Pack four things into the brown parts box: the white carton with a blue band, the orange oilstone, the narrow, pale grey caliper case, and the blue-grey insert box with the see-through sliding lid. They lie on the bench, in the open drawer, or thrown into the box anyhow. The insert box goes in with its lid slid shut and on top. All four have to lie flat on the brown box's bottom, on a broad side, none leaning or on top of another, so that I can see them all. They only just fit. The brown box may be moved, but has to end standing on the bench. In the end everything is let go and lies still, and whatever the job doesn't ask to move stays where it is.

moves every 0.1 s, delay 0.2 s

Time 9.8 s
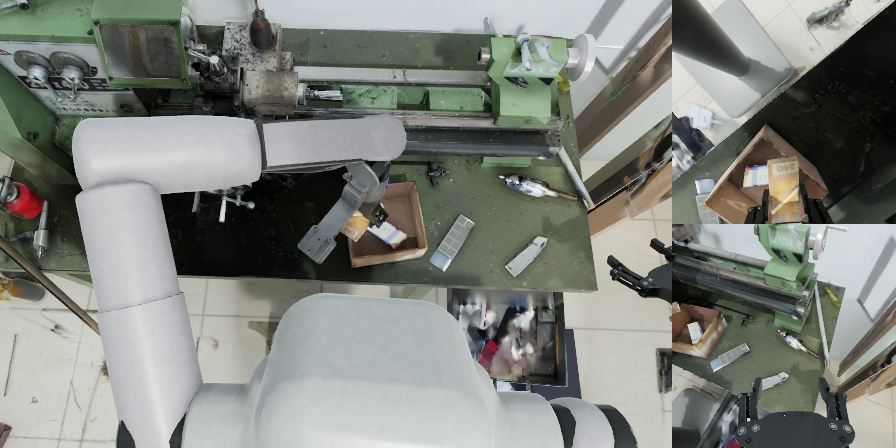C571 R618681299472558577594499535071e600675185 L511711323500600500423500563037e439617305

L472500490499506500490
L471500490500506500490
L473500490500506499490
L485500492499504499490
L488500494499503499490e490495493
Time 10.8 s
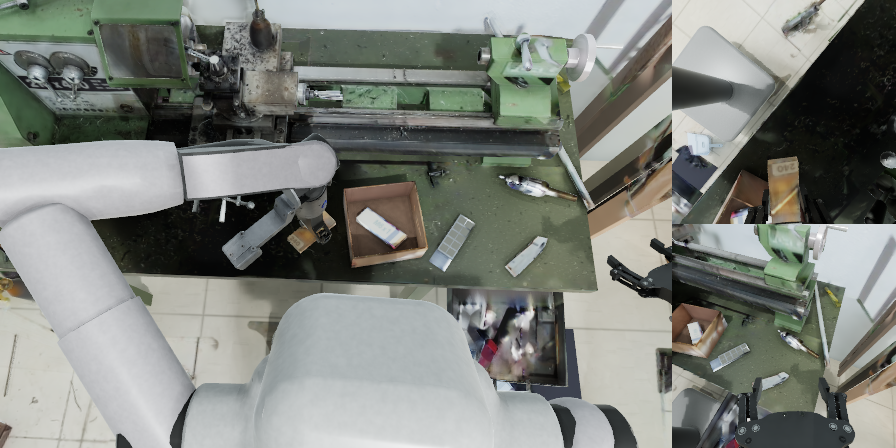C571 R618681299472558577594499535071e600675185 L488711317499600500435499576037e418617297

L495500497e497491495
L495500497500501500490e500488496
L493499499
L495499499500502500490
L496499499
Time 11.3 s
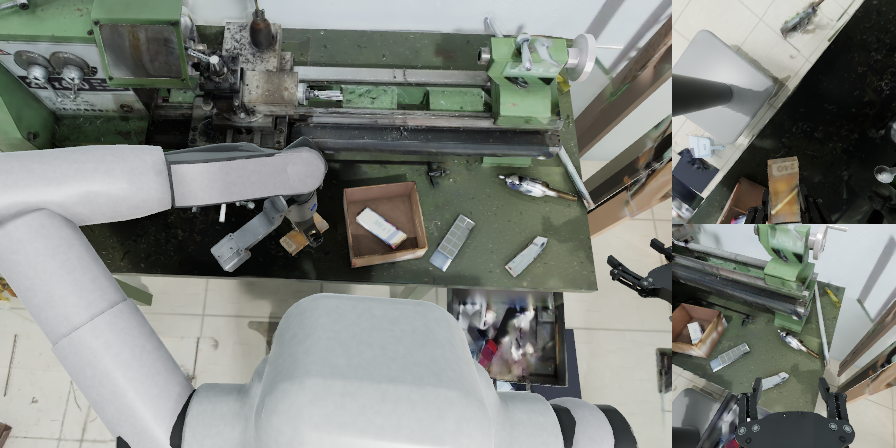C571 R618681299472558577594499535071e600675185 L484712316500600500437500578037e415616295

Le500493498
Le502492499
hold
hold
hold
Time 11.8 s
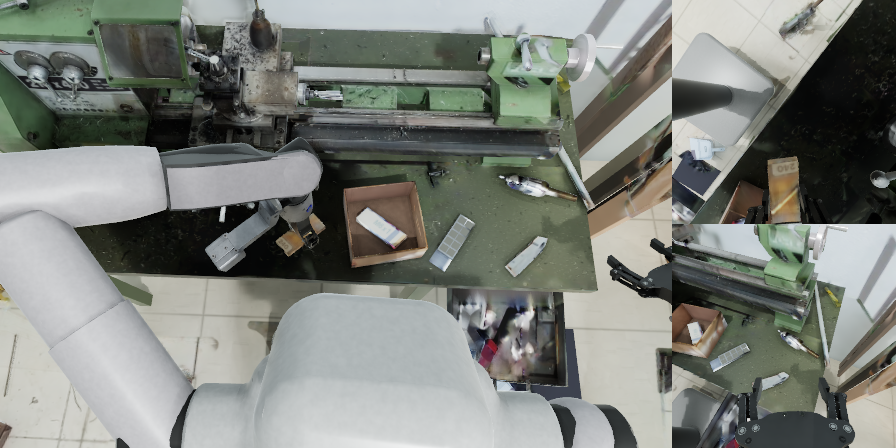C571 R618681299472558577594499535071e601675185 L483712315500600500438500579037e415614294

hold
R499500501e500501501
R496500504501498501500e501503503
R491500509503496501500e502506506
R487501514505494502500e503509510
R483500518507492502500e503512513
R478499521508490502500e505514517
R473498524509488503500e506515521
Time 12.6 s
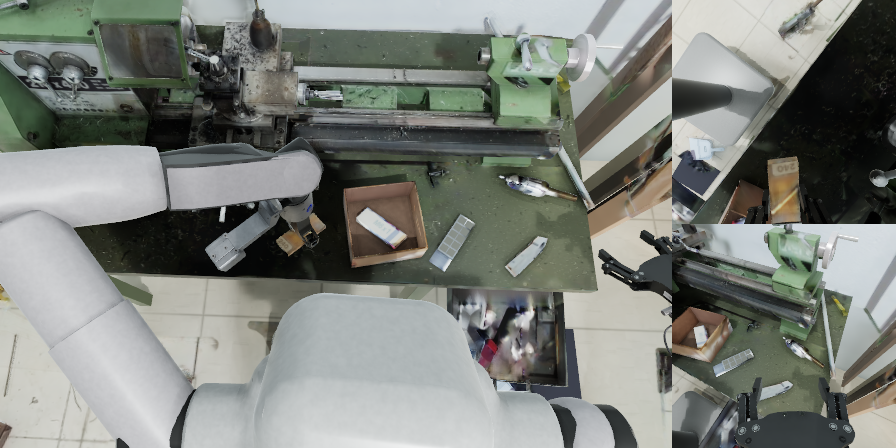C571 R614681304466553578591498541071e601678188 L483711315500600500438500579037e415614294

R468497527510486503500e507516525
R463495529511485503500e507517529
R458492530513483502500e507517532
R454490529514482501500e507516535
R450489527514481501500e508514538
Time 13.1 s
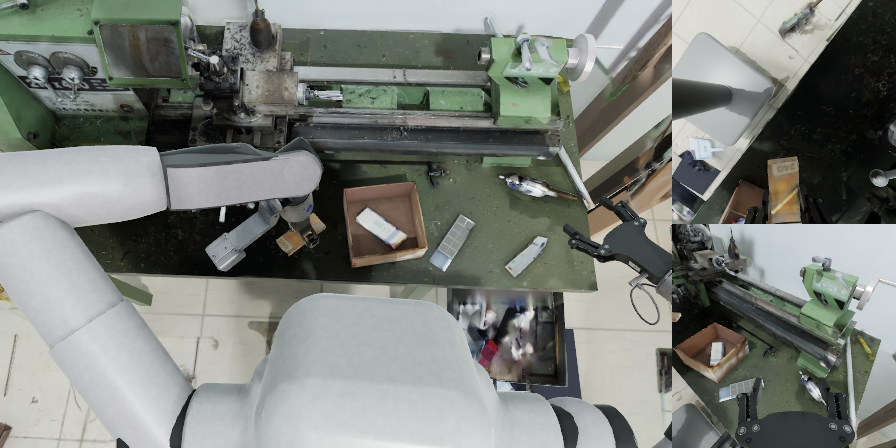C571 R599680317447538576580492560071e604685199 L483711315500600500438500579037e415614294

R447487525515479500500e508512541
R444486523516478499500e509509543
R443485519517478498500e509506544
R442486515517478496500e508503545
R442488510516478495500e508499546
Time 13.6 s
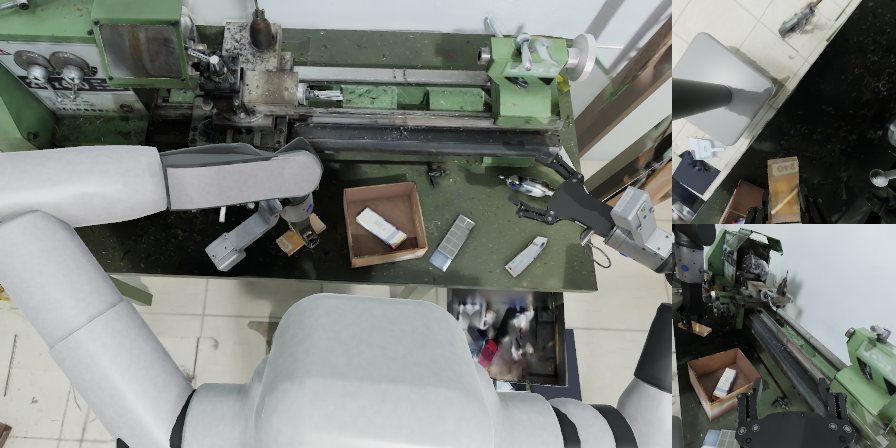C571 R573674330422521560554472580071e609691217 L483711315500600500438500579037e415614294

R443489506517478494500e508495545
R447493502517478493500e508491544
R451497498517478492500e508487543
R456502495516479490500e508484541
R462507493516480489500e508481539
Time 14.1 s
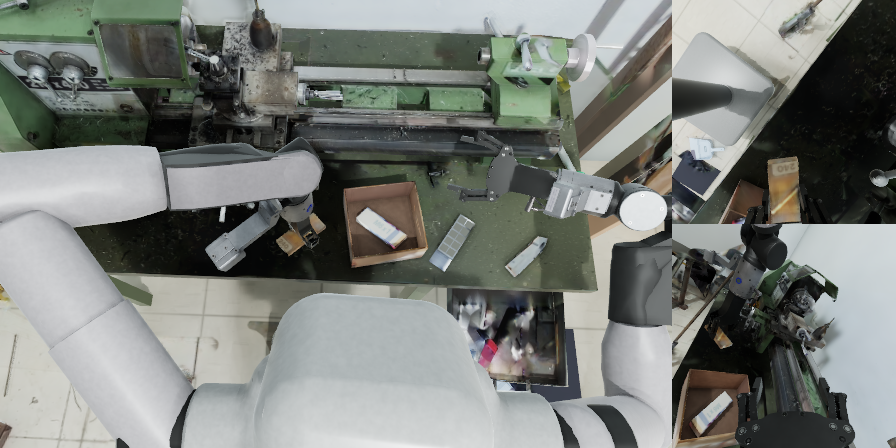C571 R545670333406516531517444581071e613689239 L483711315500600500438500579037e415614294

R469510492516481489500e508478536
R476515492514481488500e508476534
R484518493514482487500e507474531
R491520495513484487500e507472527
R499522496512485487500e507472523
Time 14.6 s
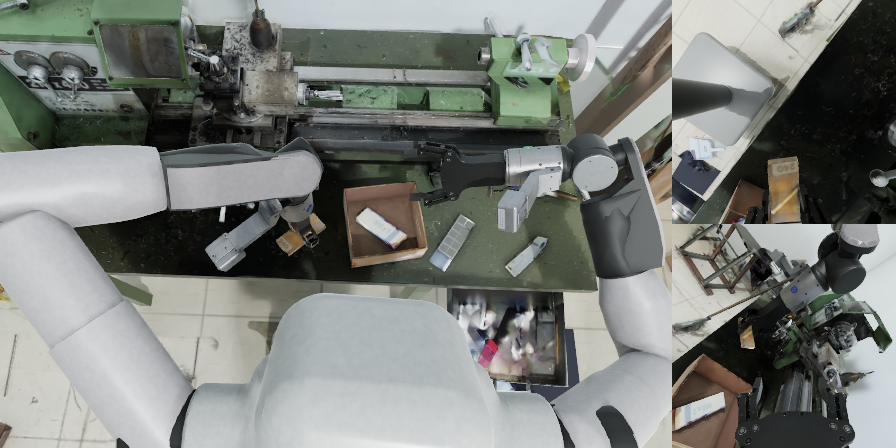C571 R528676329405531503477425562071e618680256 L483711315500600500438500579037e415614294

R506523498512486487500e507472519
R512523500511488488500e507472516
R517522501509489488500e507472512
R521521502508490488500e506474510
R523519503508491489500e506476508
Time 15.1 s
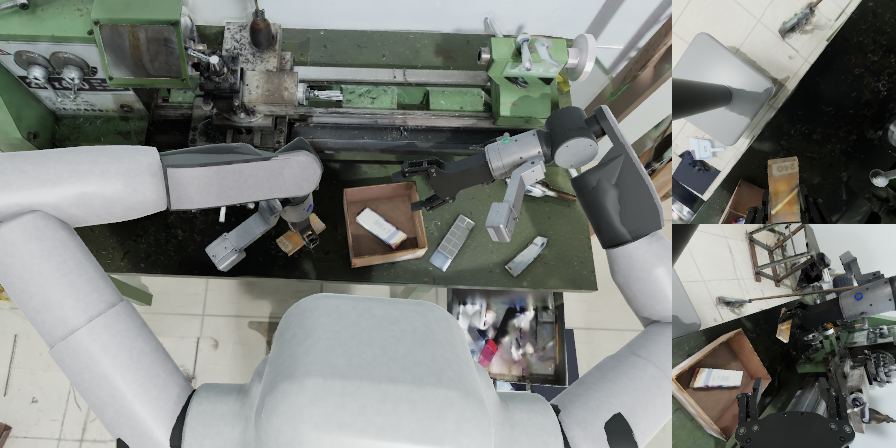C571 R529687326415552487448423537071e621666266 L483711315500600500438500579037e415614294

R525517503507493490500e505478505
R526515504506494491500e505479503
R525512504505494492500e504481503
R523510504504495492500e503484502
R521507503503497494500e503487501
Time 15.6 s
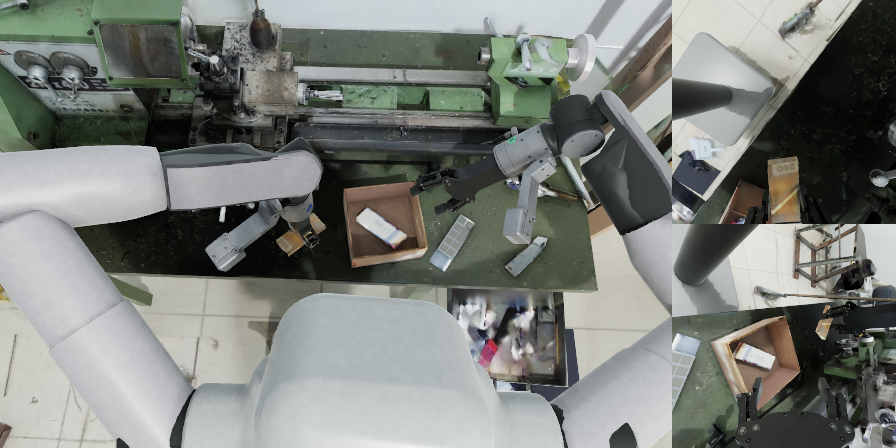C571 R540697326428567482430431519071e624656269 L483711315500600500438500579037e415614294

R517506502502498495500e503490499
R513505502502499496500e502493499
R508502502e501496500
R504500501e500498500
hold
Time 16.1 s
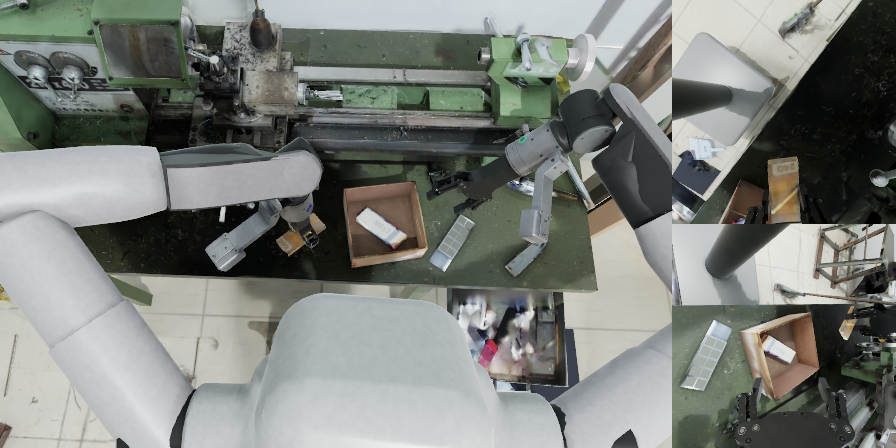C571 R548700327436574481424437512071e625650269 L483711315500600500438500579037e415614294

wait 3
R497501501500499500500e498499503
R485502500502496499500e494497510
R469503499504492498500e488495520
R455504497506488497500e481490529
R447506495508484495500e474483535
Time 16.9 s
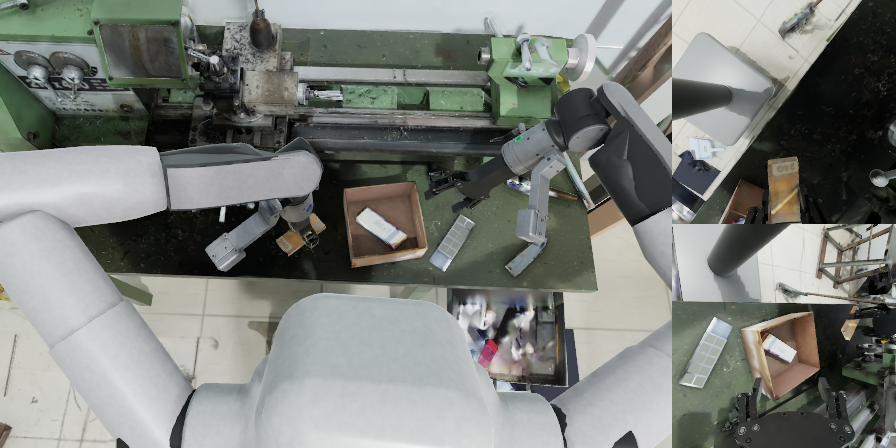C571 R545701328437575481422438509071e623649272 L483711315500600500438500579037e415614294

R445507492511481492500e468475539
R448509490514478490500e463467538
R456512489515476488500e459460535
R468515490516476486500e456453529
R482517493518476485500e455449522
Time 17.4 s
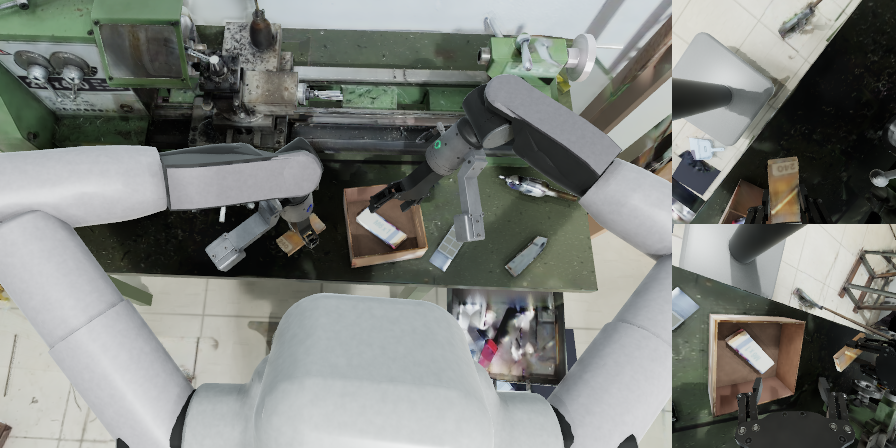C571 R521706326454586479418449474071e610638288 L483711315500600500438500579037e415614294

R496516498517476484500e455448513
R509514503515477483500e456450507
R518510508514481483500e460455501
R522506509511484485500e467462496
R519503508508488488500e475472495
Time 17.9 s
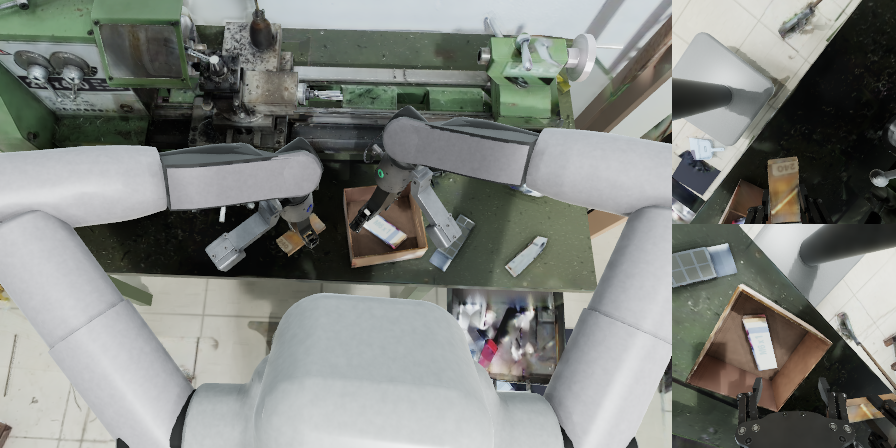C571 R517715325485599492428484433071e590616298 L483711315500600500438500579037e415614294

R513501506505493493500e484483496
R505500502502497497500e494492498
hold
hold
hold
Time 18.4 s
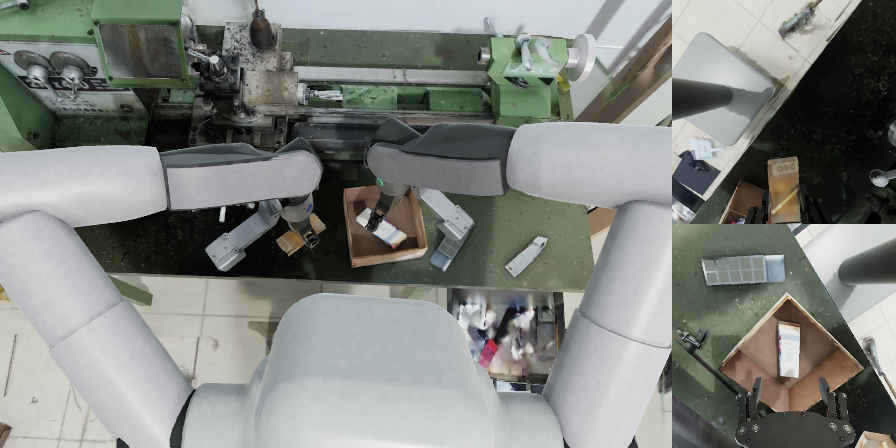C571 R524716328500600500437500422071e581605297 L483711315500600500438500579037e415614294

hold
R499506499500500500478
R499512499500500500478
R500516498500499500486
R501516499
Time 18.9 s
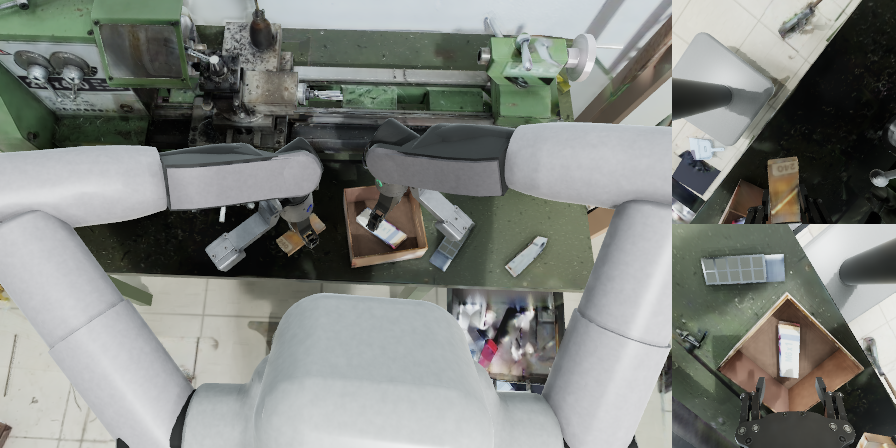C571 R523717328500600500437500422058e580606297 L483711315500600500438500579037e415614294

R500516498
R500516499
R500516500
R500516500
R501516499
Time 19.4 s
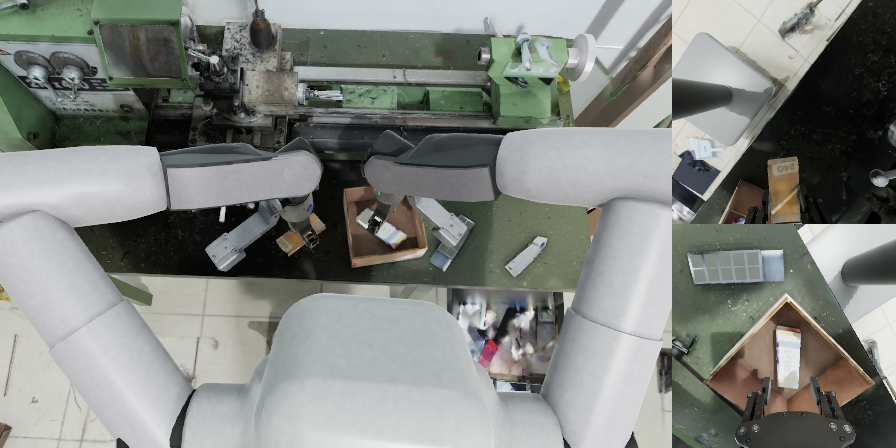C571 R523724327500600500438500422050e579610299 L483711315500600500438500579037e415614294

R501516499
R501516500e503517505
R500516500e504518505
R499516499
R499515499
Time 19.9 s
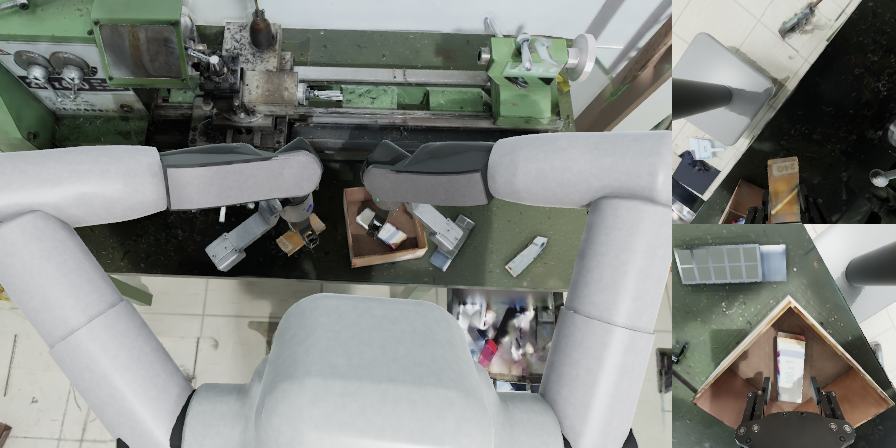C571 R524732327501600501438501422050e579615301 L483711315500600500438500579037e415614294

R499511500
R500509499
R500508500
R500506500500500500476e503509501
R500503500500500500476e504507501
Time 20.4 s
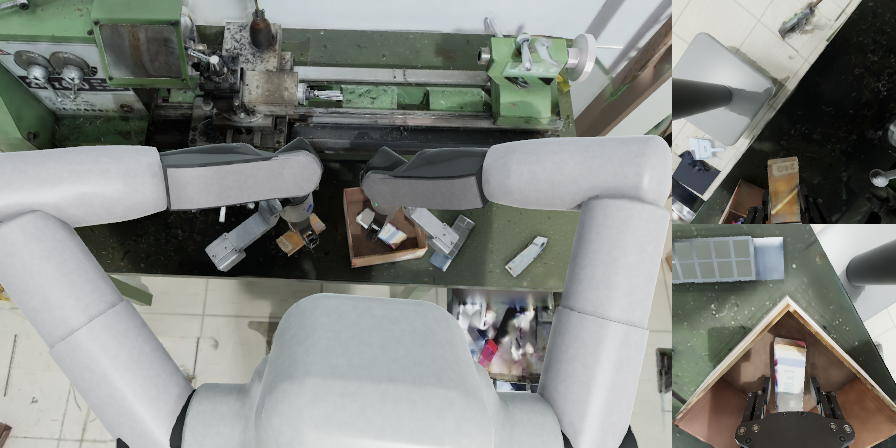C571 R523737327500600500438500422050e579620303 L483711315500600500438500579037e415614294

R499501500499500501484
R500500500500500500491
R500500500500501500491
R499500499500500500491
R500493499
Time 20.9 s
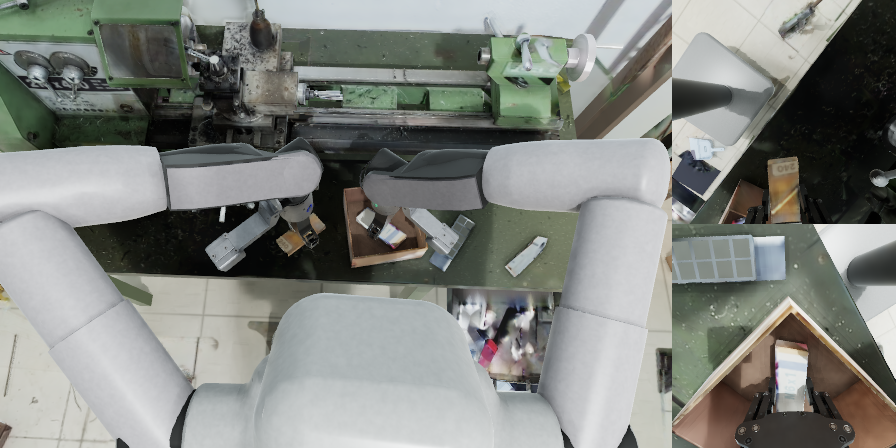C571 R524738327501600500438501422035e580622303 L483711315500600500438500579037e415614294

R500486500
R500473501
R499464502
R499459503
R500459503
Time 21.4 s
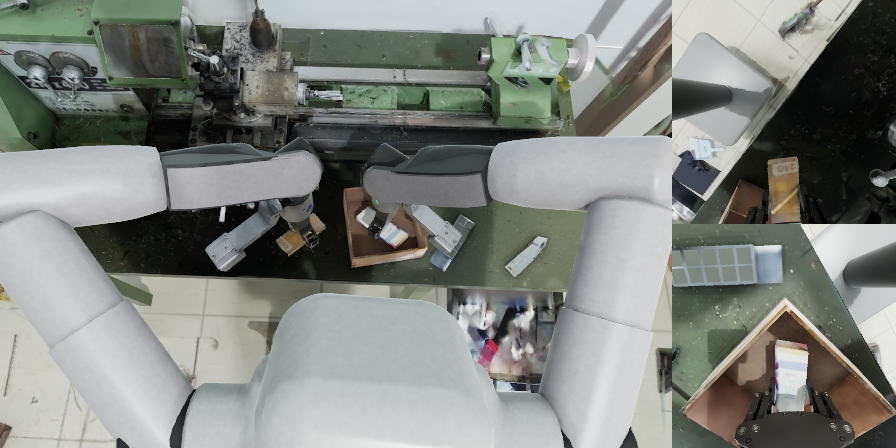C571 R524732326501600499438500422035e581618301 L483711315500600500438500579037e415614294

R516465503501507500490
R531470503501514500490
R541474503501517500490
R541473503501517500490
R541473503501517500490
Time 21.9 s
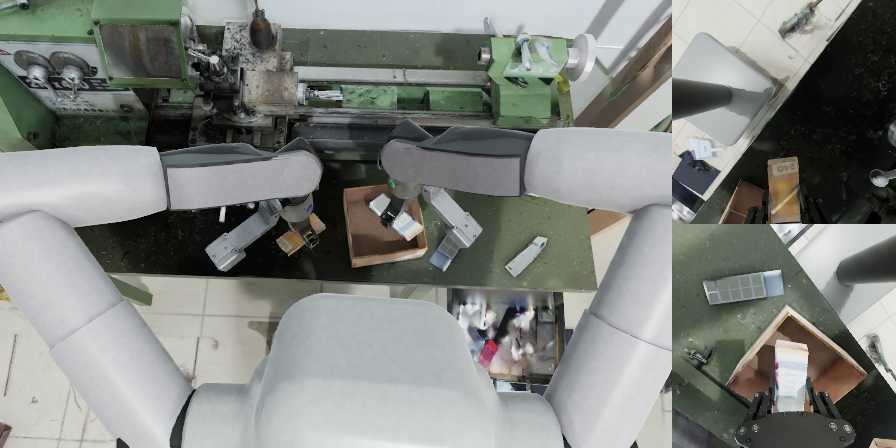C571 R531715326500600499429499430035e587606294 L483711315500600500438500579037e415614294

R541473503501517500490
R525484502501510500490
R510493502501503499490e510501494
Re505504500
hold
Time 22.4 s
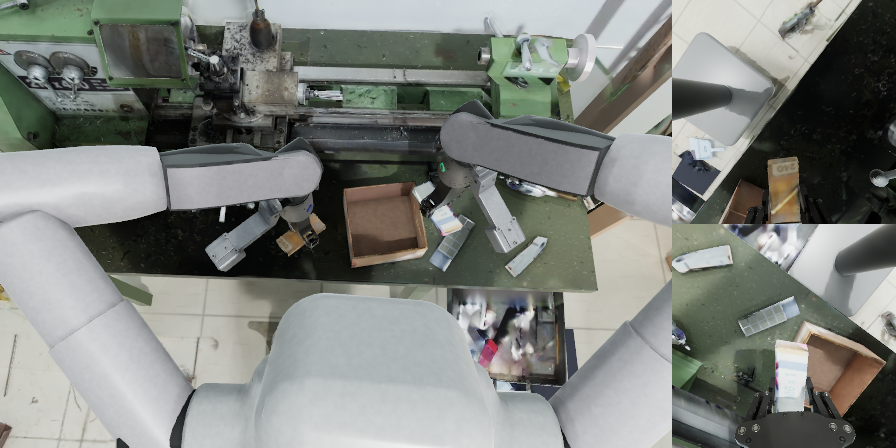C571 R547705326500600500414500449035e598598284 L483711315500600500438500579037e415614294

hold
hold
R500501502501503501490e504502499
R501505509503509504490e510507498
R504510516504517508490e519514497
R512515521505526509490e526521494
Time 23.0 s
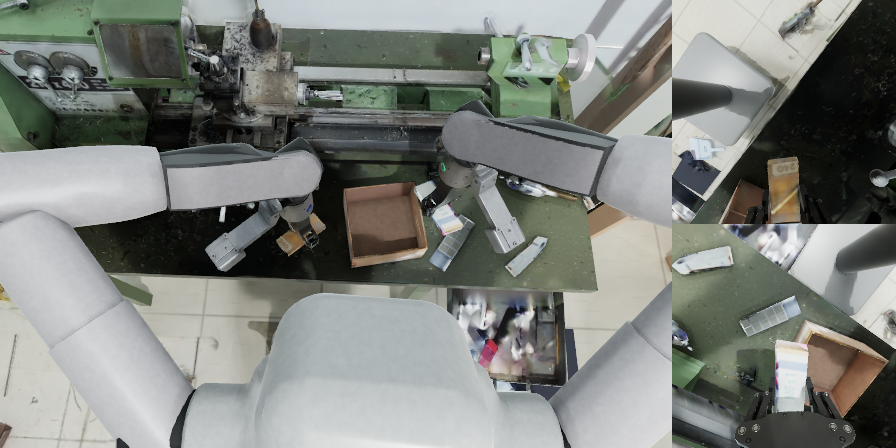C571 R547705327499600501412500452035e601600283 L483711315500600500438500579037e415614294

R525519524504535509490e531526491
R538524521502541507490e534530487
R551529513500545504490e534532483
R559533500496547502490e533532480
R563535486492546500490e530530477
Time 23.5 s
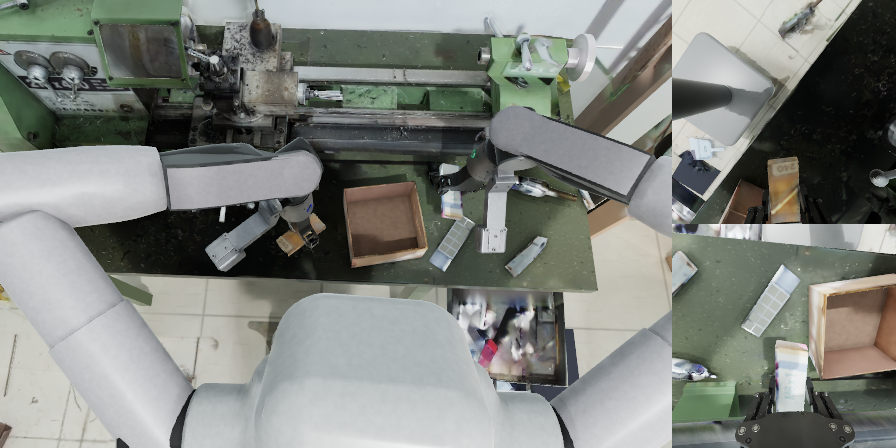C571 R558713338491599514401490506035e613611278 L483711315500600500438500579037e415614294

R561535475490542499490e526527476
R551530468489536498490e521522477
R539523469490528498490e515517482
R522514479494517499490e509510488
R509506491497507500490e504504495
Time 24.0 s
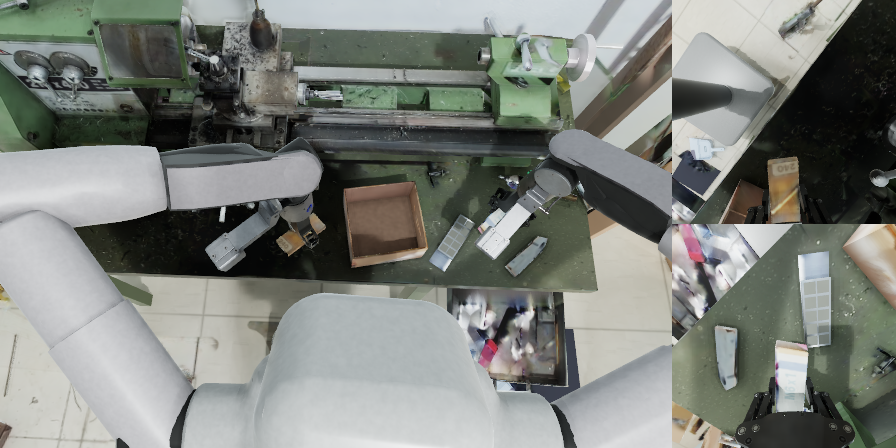C571 R586729328499600504430497572035e625623268 L483711315500600500438500579037e415614294

R502502496
hold
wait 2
R501506500
R501512500
R501515499
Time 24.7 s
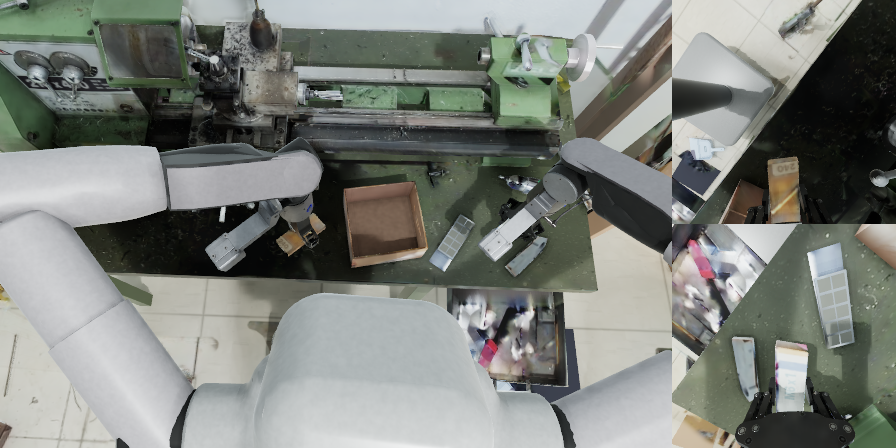C571 R590731324500600500438500579035e627626266 L483711315500600500438500579037e415614294

R501516498e502517501
R501516499e503519500
R499511498
R500508498
R500506501
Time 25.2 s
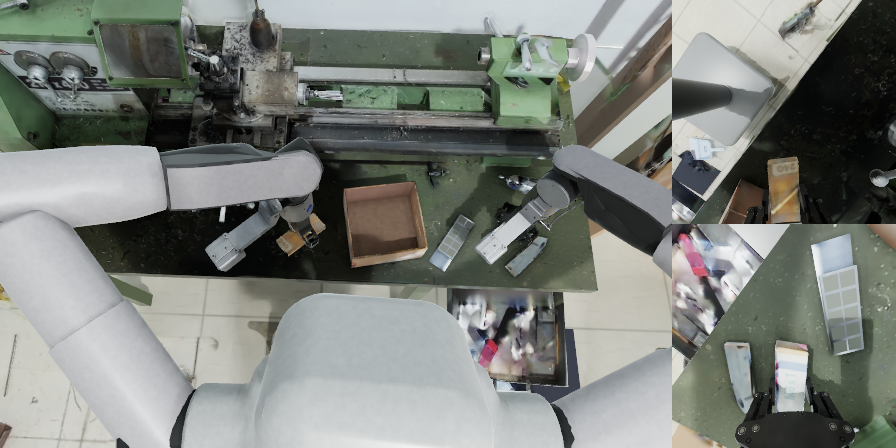C571 R590738324500600500438500579035e628630267 L483711315500600500438500579037e415614294

R500504501500500499517
R500502500500500499517e501505499
R500500500500500500513e502505497
hold
hold
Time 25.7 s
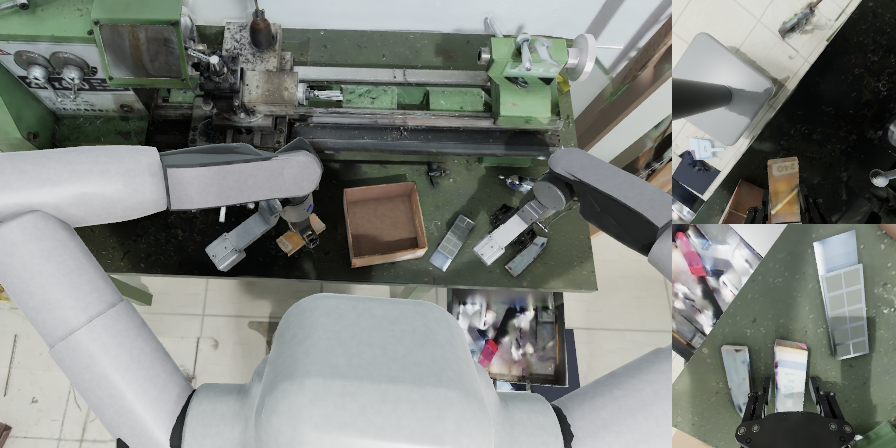C571 R590740325500600500438500579049e627632267 L483711315500600500438500579037e415614294

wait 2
R500489500
R500477500
R503481498501499500505
R508491495501499500505
R511497491500499500500
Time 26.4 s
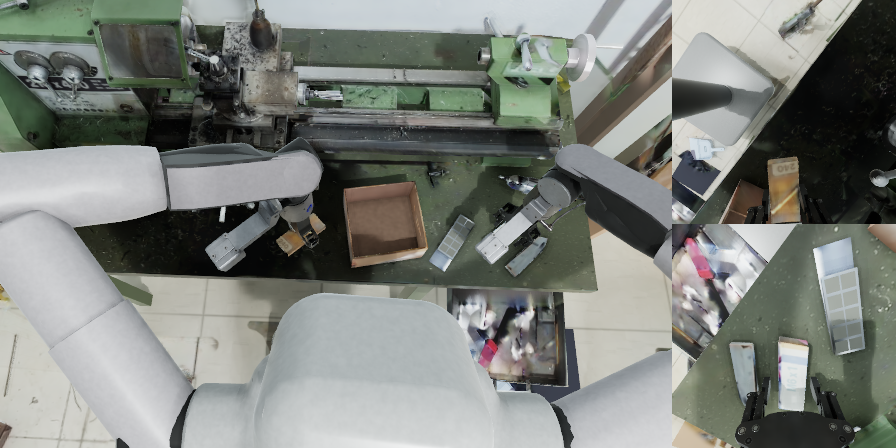C571 R590735324500600499438501579051e629632265 L483711315500600500438500579037e415614294

R510498491
R508498492
R507498493500499500500
R506499494
R506499494
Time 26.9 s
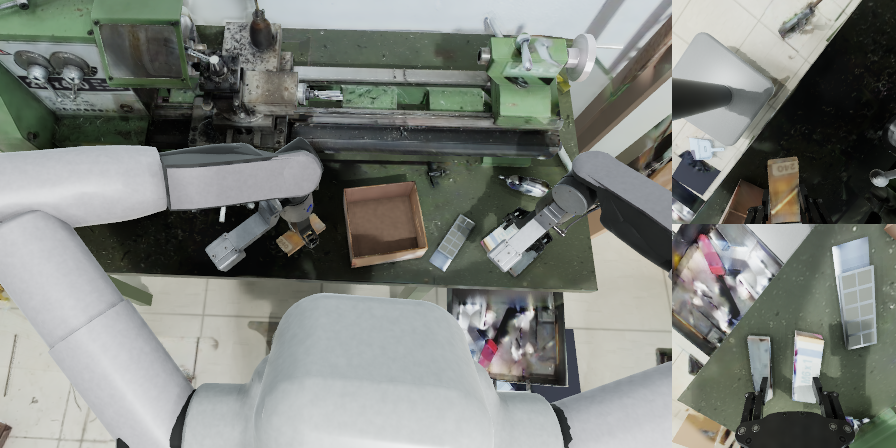C571 R595733320500600499437501578055e631632258 L483711315500600500438500579037e415614294

R506499494
R505499495500499501500
R505499496
R505499496
R504499496
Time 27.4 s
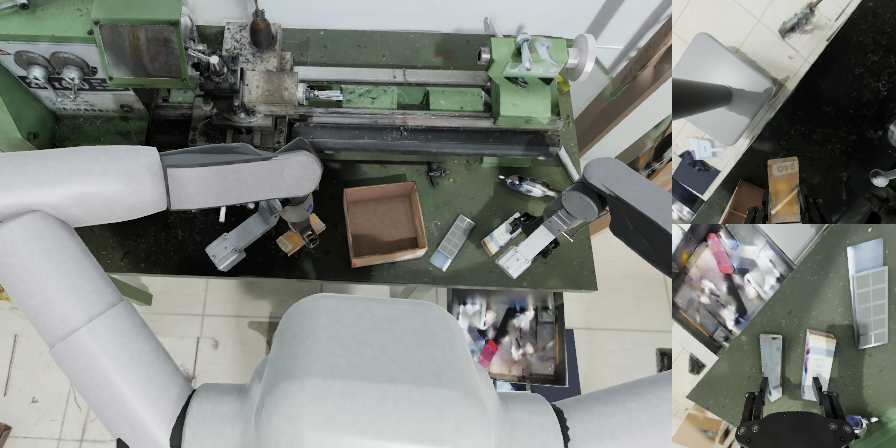C571 R597733317500600499436500577055e633633254 L483711315500600500438500579037e415614294

R503500496
R503500497
R503499497500499500500
R503499498
R502499498
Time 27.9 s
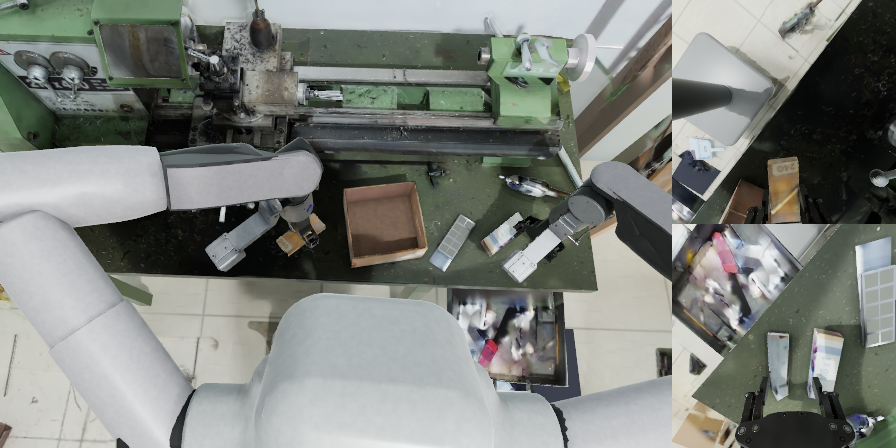C571 R599733316500600499436500577055e633633252 L483711315500600500438500579037e415614294

R502500497
R502500497
R503500497
R503499498
R502499498
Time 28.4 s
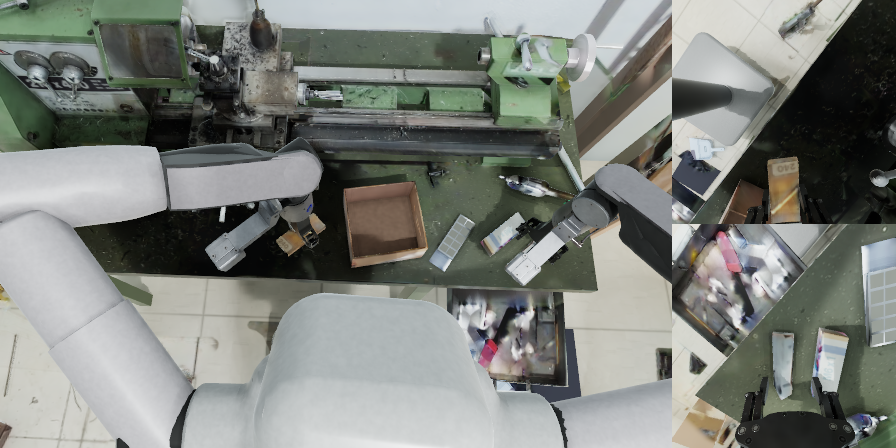C571 R600732315500600499435500576055e634634250 L483711315500600500438500579037e415614294

R502499498
R502500497500499500500
R503500497
R502500498
hold
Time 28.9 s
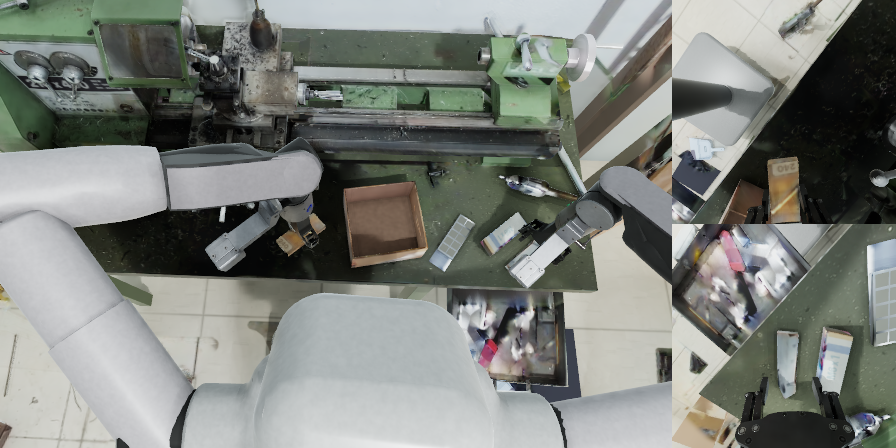C571 R601732314500600499435500576055e634634248 L483711315500600500438500579037e415614294

hold
hold
R500506500500500499489
R500512500500500499489
R500516499500500500493
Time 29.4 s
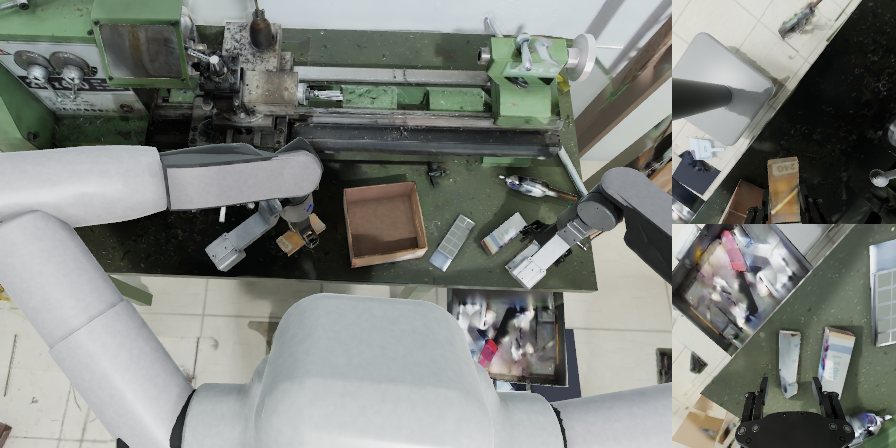C571 R602732314500600500435500576053e634634248 L483711315500600500438500579037e415614294

R501513499
R501513499
R500515500
R501511499
R501507499e500506501
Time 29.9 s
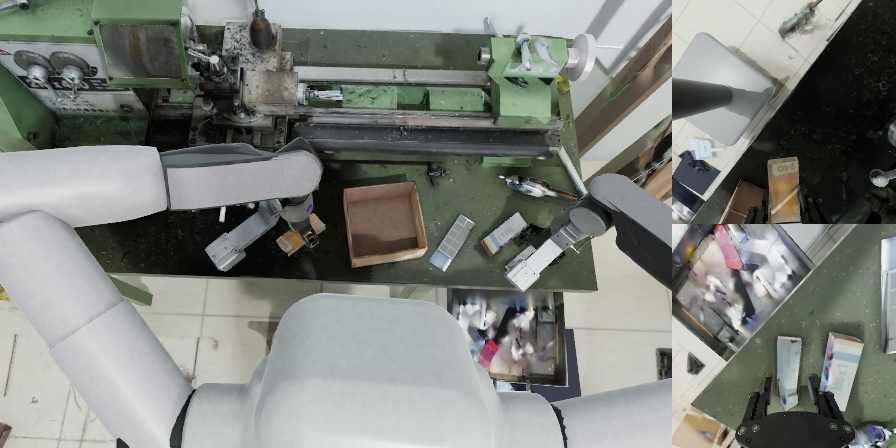C571 R601739314500600500435500576045e634635250 L483711315500600500438500579037e415614294

R501506500e500506500
R500505499500501500467
R501503499500501500467
R500501501500500500478
R500500501500500500489
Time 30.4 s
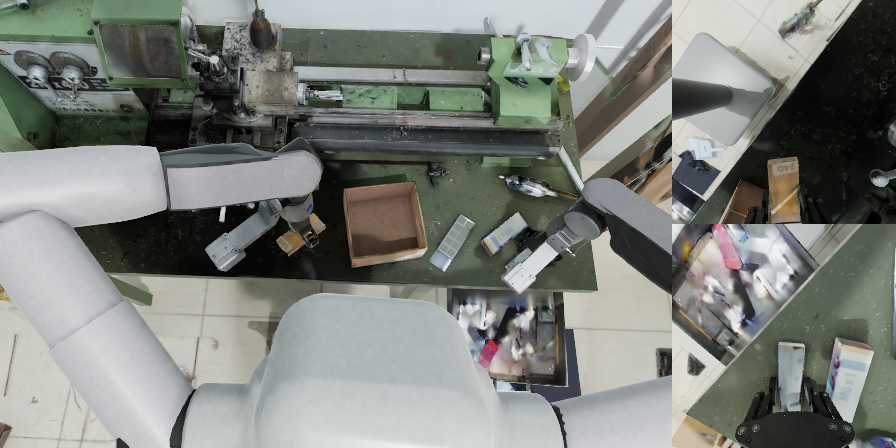C571 R602742313500600500435500576029e634636251 L483711315500600500438500579037e415614294

R500500501500500500489
R500500501500500500489
R500492501
R500484501
R480475505501493501490
R460470508501486501490
R449467509501482500490
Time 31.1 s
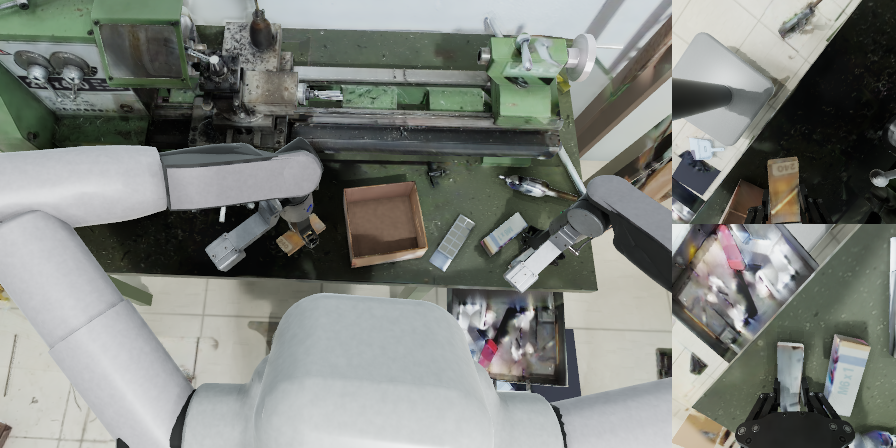C571 R601738313501600499434501575024e633635251 L483711315500600500438500579037e415614294

R449467510501482500490
R449467510501482500490
R450467510501482500490
R450468509501482500490e477469534
R451468509501482500490e472463534
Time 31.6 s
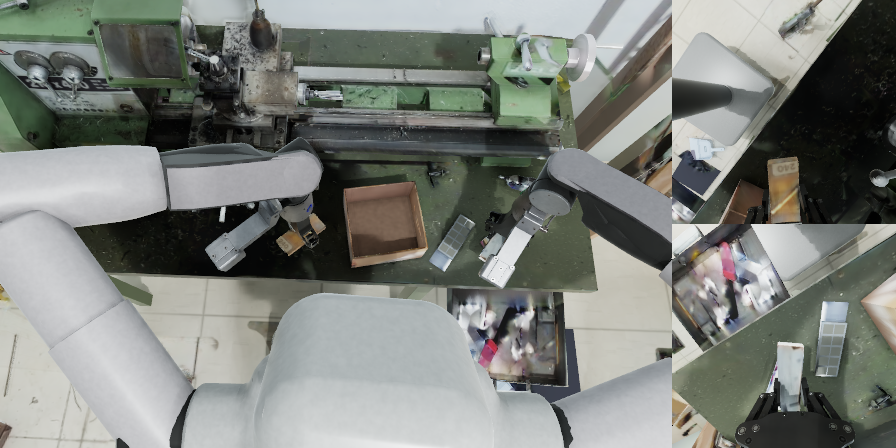C571 R578723317500600499416501554024e629630262 L483711315500600500438500579037e415614294

R473479507502489499490
R492491505502496499490
hold
hold
hold
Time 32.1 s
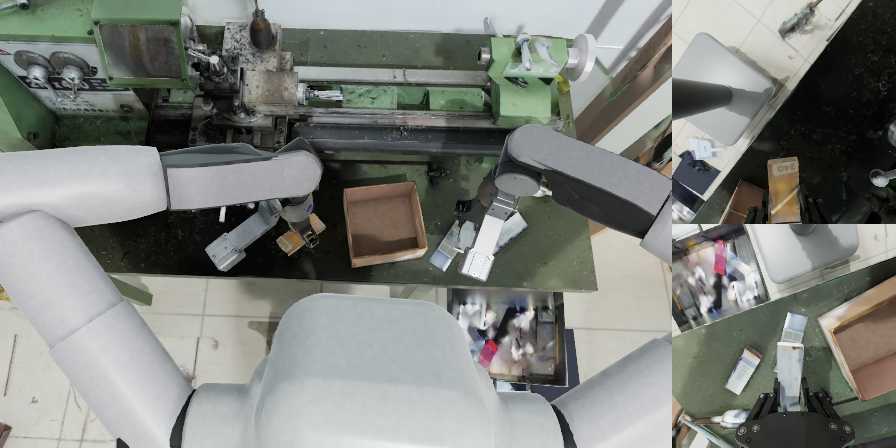C571 R563714320500600500407500538024e621620274 L483711315500600500438500579037e415614294

R496500502500498500490e496499504
R486500507500493499490e488496515
R471501514501487499490e475494527
R455501517501482499490e464494536
R444503514500478499490e455496540
R436505508500477500490e450499538
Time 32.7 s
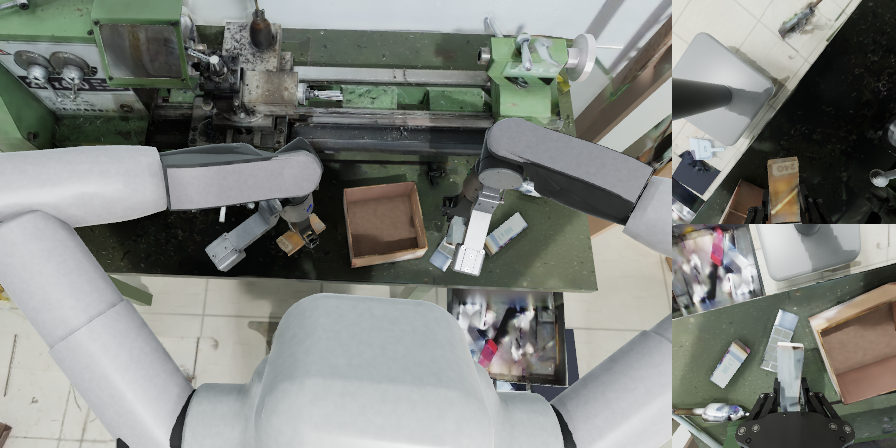C571 R556714324501600501403501525024e615619280 L483711315500600500438500579037e415614294

R437506501499479501490e452502532
R446505496499483501490e459503524
R464504496499489501490e473503514
R484502498500495500490e488502506
R496500501
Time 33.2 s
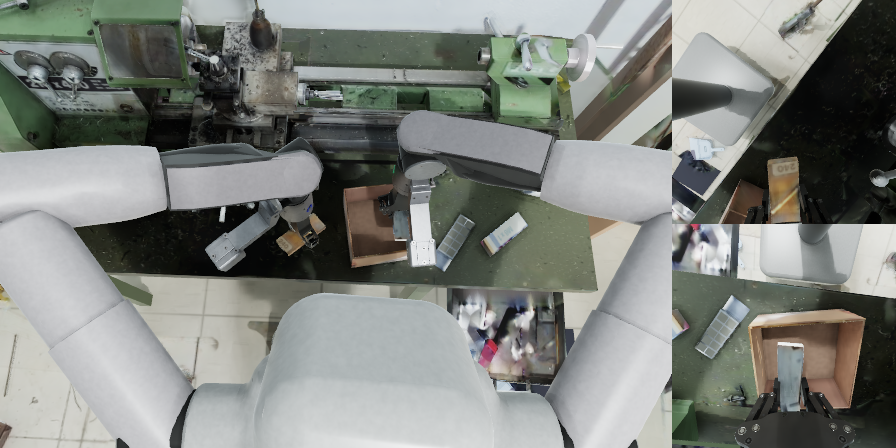C571 R528716327501600500400501491024e596619296 L483711315500600500438500579037e415614294

R499500501
hold
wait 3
R501505500
R502511500
R504515500
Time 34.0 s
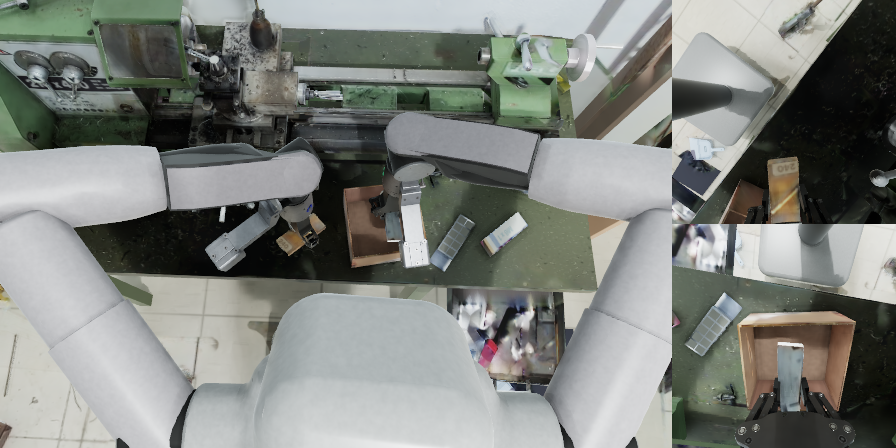C571 R526716327501600500401501489024e593619298 L483711315500600500438500579037e415614294

R505516500e496497501
R505516500e495496501
R506515501
R505515501
R504515499
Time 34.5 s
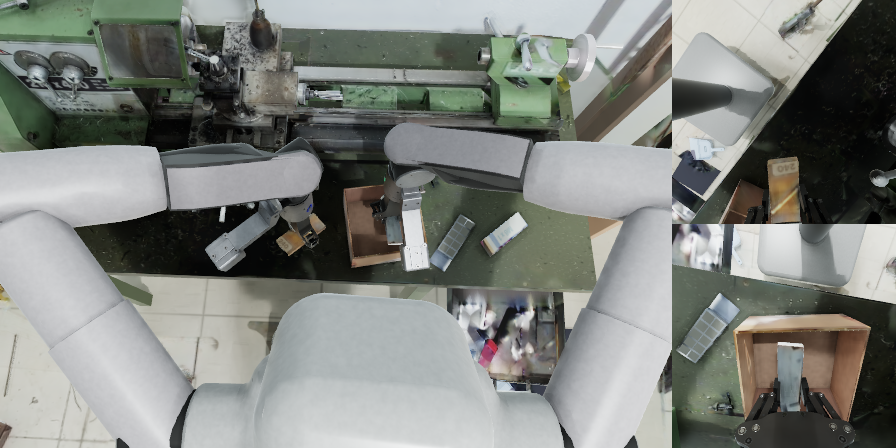C571 R527723327500600501401500488024e592620298 L483711315500600500438500579037e415614294

R503515499
R502516499
R501517499
R501517498
R501516498
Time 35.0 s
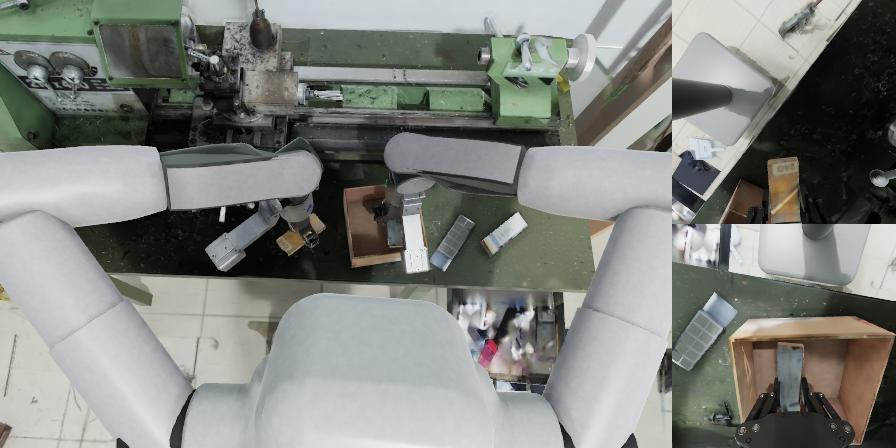C571 R528730328500600501401501489024e591624299 L483711315500600500438500579037e415614294

R501516498
R501516499
R501512499
R501509499
R501507499
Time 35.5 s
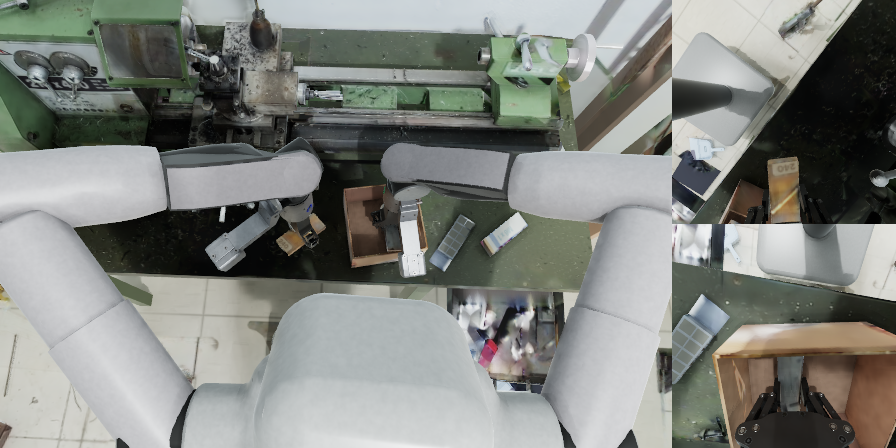C571 R528737327501600501401501489024e590628301 L483711315500600500438500579037e415614294

R501505499499501500514
R501503499499501500513
R501501500500500500511
hold
hold
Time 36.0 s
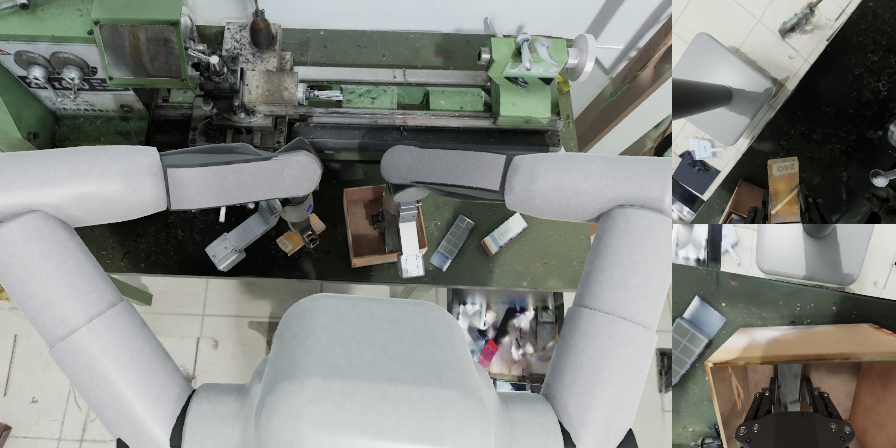C571 R528740328500600500401500489035e589629301 L483711315500600500438500579037e415614294

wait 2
R500495499
R500489499
R494491500500500500482
R487496501500500500482
R484500500500500500487
